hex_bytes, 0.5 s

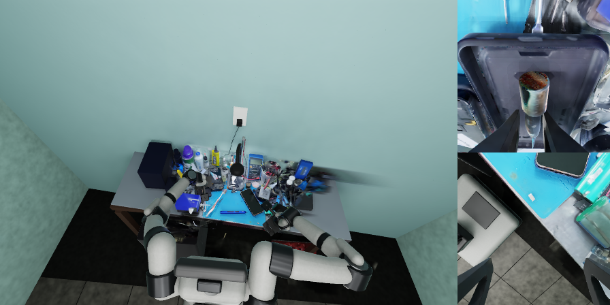R 250 1084 401, -17 97 20, 77 0 64, 84. L -126 1175 666, -4 97 25, -98 1 -20, 21. Camera 1203, 2 78 63, 100 -3 0

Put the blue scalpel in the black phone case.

80080080080080080010CB0176D529856804B9CC4A
